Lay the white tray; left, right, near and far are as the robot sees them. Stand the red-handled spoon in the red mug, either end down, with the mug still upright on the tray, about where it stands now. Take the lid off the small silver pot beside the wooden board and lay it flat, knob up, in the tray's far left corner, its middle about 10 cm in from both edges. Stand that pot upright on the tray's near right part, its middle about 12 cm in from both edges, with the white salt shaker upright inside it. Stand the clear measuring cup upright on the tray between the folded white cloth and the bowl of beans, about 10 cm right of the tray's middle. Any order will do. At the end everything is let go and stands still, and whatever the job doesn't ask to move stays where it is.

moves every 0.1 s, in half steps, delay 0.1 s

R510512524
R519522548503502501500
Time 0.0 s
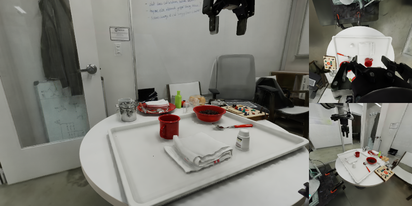C515 R548485358501600496408500461084e625398270

R529534573504504501495
R537540591506504500495
R533536580506502500500
R533538580506502500494
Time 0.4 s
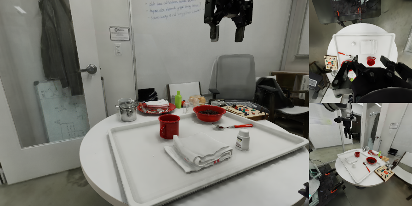C515 R551489366501600498407500464079e623398273

R532536582509502501494
R528530575511502501500
R531532580511502501495
R532534584510502499495
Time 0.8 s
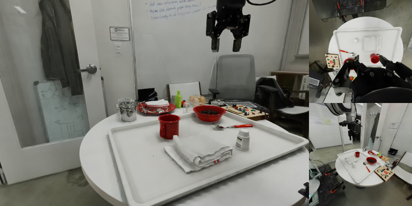C515 R556494376499600501406500466072e620397278

R536536589510502499500
R528526569506500500500
R527528573506500500495
R527528580508502500495
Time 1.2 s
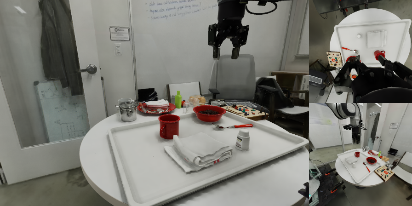C515 R560500386499600504405500469067e618397284

R532532590508502500500
R528528577508500500500
R529530581506500500495
R529532585508502500495
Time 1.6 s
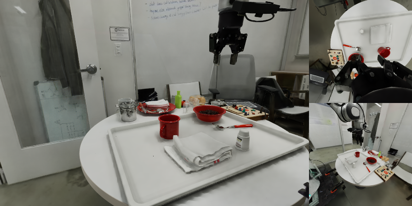C515 R564504396498600507404500471062e617398291

R533534592508502500500
R528528577508502500500
R529530581508500500495
R531532585508500500495
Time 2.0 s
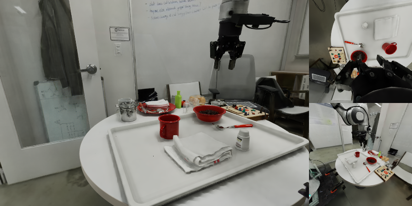C515 R568509406497600509404500473056e615399298

R534534594508502500500
R529528579508502498500
R530530583508502498495
R531532585508500498495
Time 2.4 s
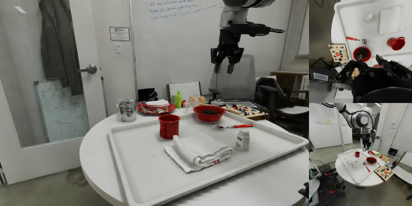C515 R572514416497599512403500476051e613402306

R534536594508500500500
R529530579508500500500
R530532583508502500495
R531534585508502500495
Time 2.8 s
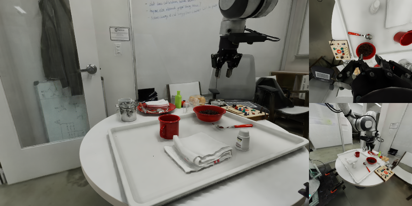C515 R577518426497599515403501478046e612405313

R531536593508502500500
R526530578506500500500
R527532582506502500500
R529534585509502501500
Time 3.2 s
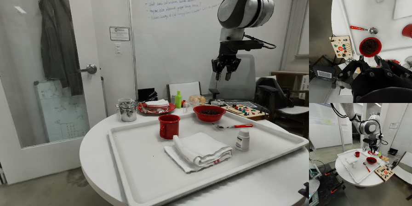C515 R581523437498598518402502480041e611409321

R532536595509502501500
R524530578507502502500
R526532582507502502500
R525534587508502504500
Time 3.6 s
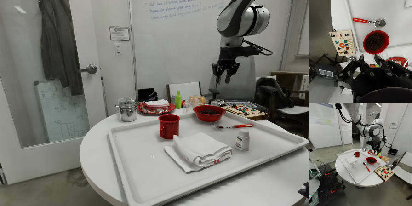C515 R586528447499598521402502482041e610414329

R527536594508504504500
R525532580508502504500
R526534582508502504500
R527536586508502504500
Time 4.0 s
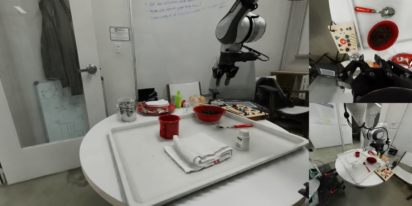C515 R590533457498597524401502484041e610420336

R527536594509504503500
R523530581507502502500
R524534585507502502500
R525536588509502503500
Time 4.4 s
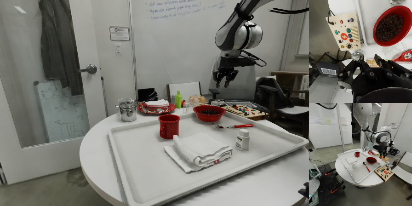C515 R594537467498596526401502487041e611428343

R530538595509502503500
R525532580508502504500
R524534583508502504500
R521532581508502504500
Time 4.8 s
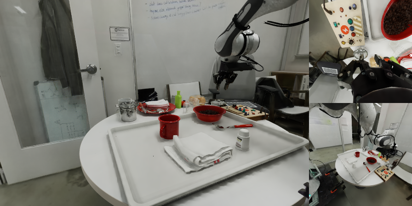C515 R598542477498596529401501489041e612436349

R520530578507502502500
R518528570505502503500
R514524558
R509516541
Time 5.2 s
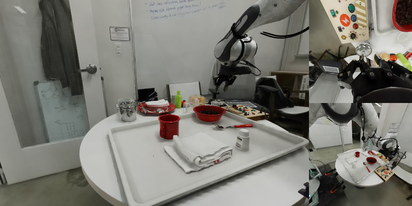C515 R602546487498594533400501491041e613445354

R506512534501500502500
R507510529
R506508525
R507510523
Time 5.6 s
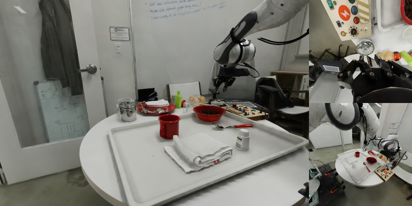C515 R603548491498594534400501492041e613451357

R509510522501500502500
R509510522
R508510520
R507508515
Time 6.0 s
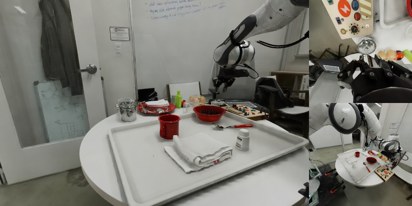C515 R604549494498594535400501492041e614455358

R503506510
R502504506
hold
hold
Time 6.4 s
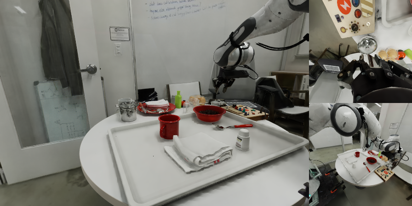C515 R604550496499593536400501493041e614457359

hold
hold
hold
hold
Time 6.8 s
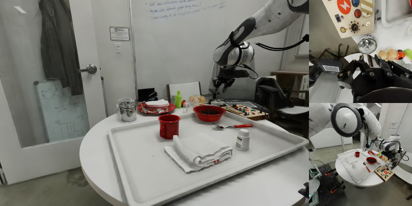C515 R604550496498594535400500492041e614458359

hold
hold
hold
hold
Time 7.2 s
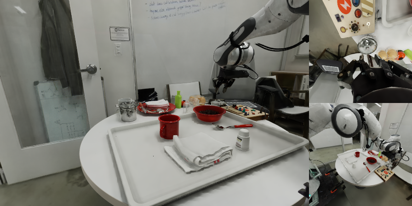C515 R604550496497594535400500492041e614458359

hold
R500516506502500499495
R497534511503500501495
R496548514504500501495
R497556518
R497552518
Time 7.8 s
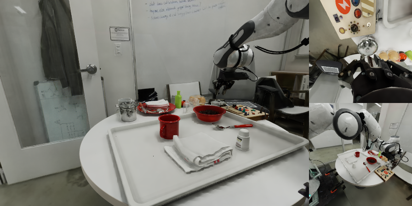C515 R604554496497594534400500492036e614461360

R497546518506500500500
R499532517506500500500
R499522517507500502500
R501512516509500501500
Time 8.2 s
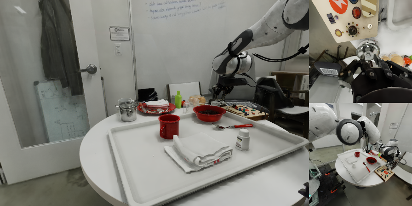C515 R604562496497594533400500492036e614467361

R500506515507500502500
R500504513506500500500
R500502513506500500500
R499502511506500500464
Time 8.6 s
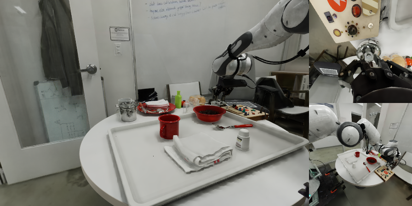C515 R604563497497594534400500491036e614469361

R499500509506500500464
R500500508506500500467
R500500508506500500477
R500500508504500501484
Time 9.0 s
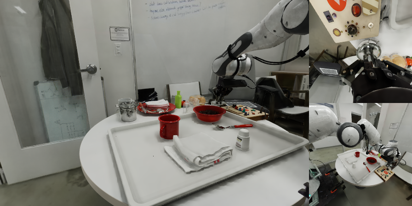C515 R604563497497594534400500491016e614470361

R500500506504502501484
R499500504503500501484
hold
hold
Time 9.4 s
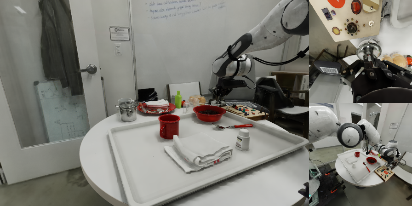C515 R604563498497593536400500491016e614470361

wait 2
R499472498
R499442498
R499418498
R498400494
R498422486
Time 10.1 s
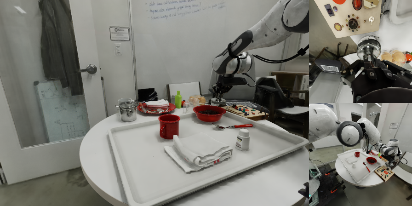C515 R604557500497592539400500492016e614468361

R499454475492500500490
R499482471491500499490
R499498469489500499490
R497500471491500499490
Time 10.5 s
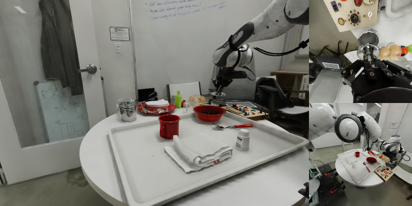C515 R604550501497592540400500492016e614463360

R498496473491500499490
R497492478494500500490
R499492484
R499494490
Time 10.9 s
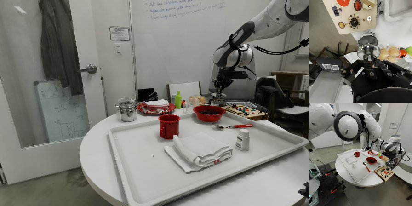C515 R604550499497593538400500492016e614462360

R500498494
hold
R501504502
R501504504
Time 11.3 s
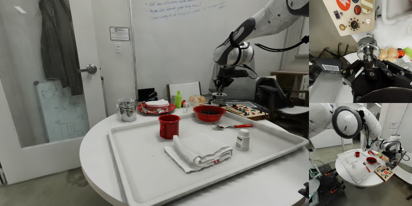C515 R604549497497593536400500492016e614459359

R502502506
R502500506
R502500506
R502500506
R502500506
R502500506
R481492491502498499490
R459484475502496499490
R437476459500494500490
R425470442500492500490
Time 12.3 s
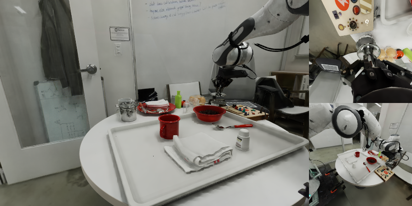C515 R601549497497593537400500490016e613458359

R422466430498492501490
R446472439
R448476434498496501490
R448480433
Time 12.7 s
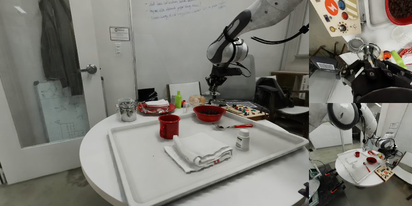C515 R589545490495593536401500485016e609449355

R438482429500496500490
R452486441
R448486441500496500490
R447486439501496502490
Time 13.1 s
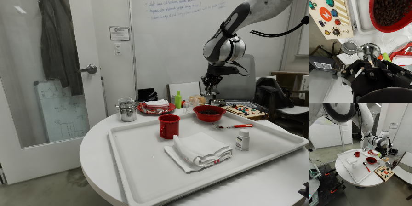C515 R580544483494593536402501482016e606442352

R442486436501494502490
R434488430501494502490
R430488430500494500490
R427488428500494500490
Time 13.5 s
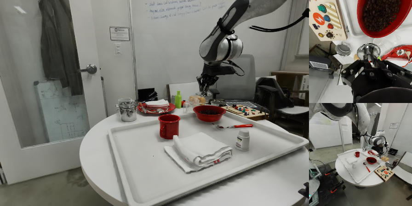C515 R571543475492593535403500477016e603437348

R449488445
R452490446503496501490
R452490446503496501490
R442492441503496501490
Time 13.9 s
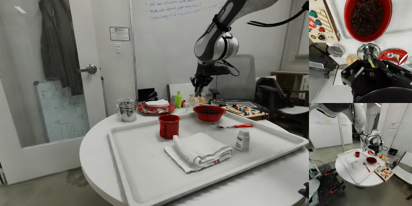C515 R560542467491593535404500473016e599433344

R451492450
R446490448501498502490
R445490446501496502490
R440490443503496501490
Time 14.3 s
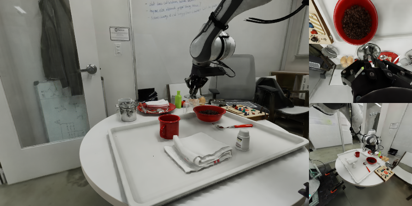C515 R551543459489593534405500470016e596430341

R452490454
R449490451503496501490
R447490450502496499490
R439490446502496499490
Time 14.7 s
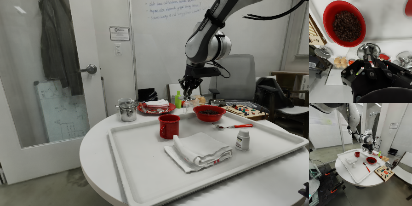C515 R541542452488593534406500466016e593428338

R453490456
R450490455503496501490
R450490455
R443490451503496501490
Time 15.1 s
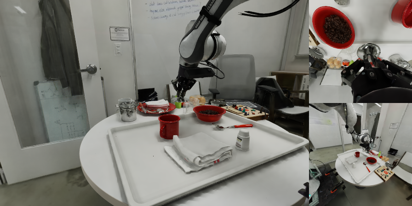C515 R531542444487594533407500463016e590427335

R456490459
R451490459503496501490
R448490455504496499490
R441490451504496499490
